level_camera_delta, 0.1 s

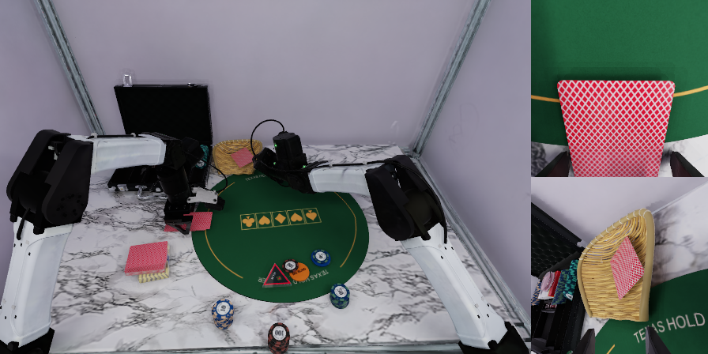R -10 559 726, -49 40 77, 72 68 11, 35. L -209 626 544, 7 100 0, 3 0 -100, 75. Camera 637, 1 65 76, 100 -1 0

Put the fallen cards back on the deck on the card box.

R500500500500500500501 L498499502501500500502
